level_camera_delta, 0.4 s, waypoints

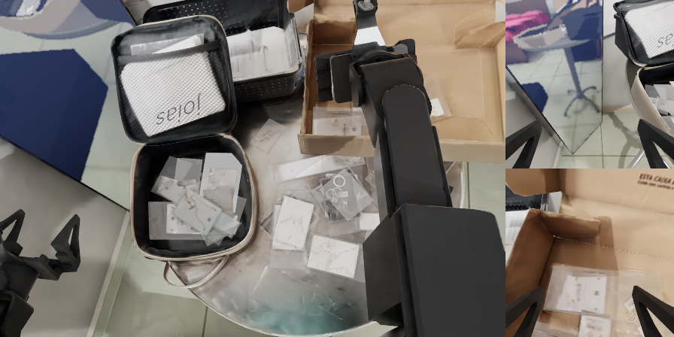R 89 583 349, -7 77 64, 99 -1 12, 93. L -432 633 126, 10 38 92, 99 1 -11, 99. Camera 750, -12 95 30, 99 13 0

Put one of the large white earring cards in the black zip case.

R494526497505500500501
